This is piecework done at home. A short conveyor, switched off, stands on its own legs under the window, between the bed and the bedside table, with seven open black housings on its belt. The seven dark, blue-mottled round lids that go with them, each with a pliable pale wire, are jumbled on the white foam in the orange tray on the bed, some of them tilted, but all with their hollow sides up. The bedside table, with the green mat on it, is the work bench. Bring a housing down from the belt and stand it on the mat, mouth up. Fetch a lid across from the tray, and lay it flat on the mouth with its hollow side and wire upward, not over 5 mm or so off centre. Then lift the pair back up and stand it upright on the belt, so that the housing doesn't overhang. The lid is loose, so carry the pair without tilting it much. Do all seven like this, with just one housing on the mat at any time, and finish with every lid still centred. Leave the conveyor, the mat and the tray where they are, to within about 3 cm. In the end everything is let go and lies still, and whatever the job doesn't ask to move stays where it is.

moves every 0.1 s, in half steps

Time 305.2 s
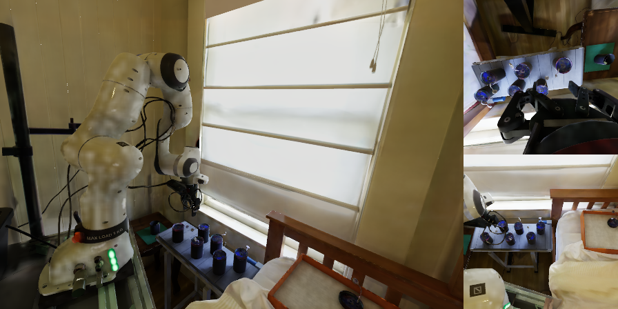C513 R459633468499600498431501573080e439471417

R640454398504504499500
R640454398
R642456397504504499500
R644456396
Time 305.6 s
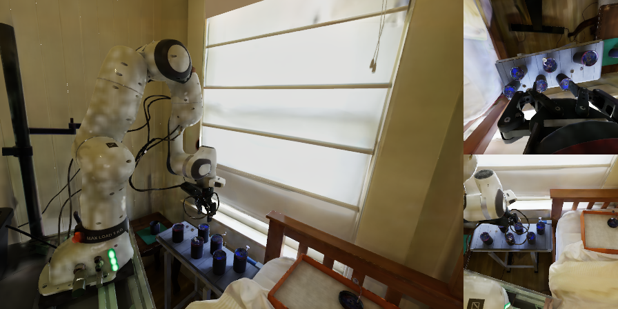C513 R481628450500600500434500575080e446466405

R644456396500504500500
R642456397501504502500
R645458400501504502500
R650458403501504502500
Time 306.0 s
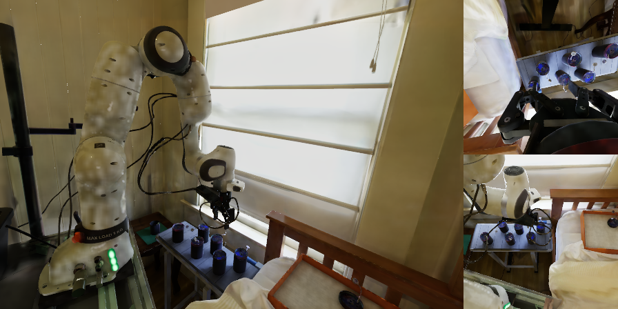C513 R502623432500600500438500578080e449464395

R656462403498504501500
R658464402498504501500
R662466401501504502500
R664470400501504502500
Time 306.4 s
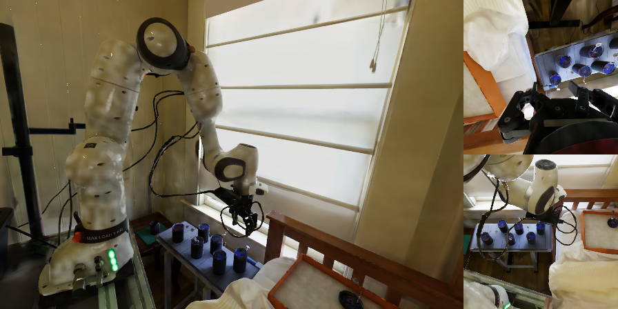C513 R520618417501600500441501580080e452464388

R668476399503504501500
R669484399503506501500
R671488398
R673492396503504501500
